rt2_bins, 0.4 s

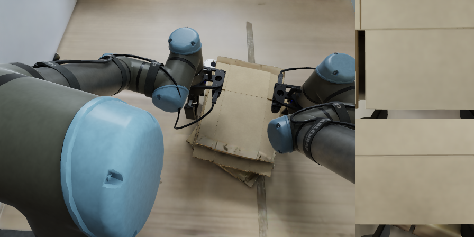R 472 -248 25, 1 6 -100, 99 -14 0, 87. L 514 29 21, -2 -18 -98, -99 14 0, 88. Camera 91 37 796, 43 6 -90, 12 -99 -1

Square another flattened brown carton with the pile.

0 129 134 128 128 128 128 0 127 122 128 128 128 128 0
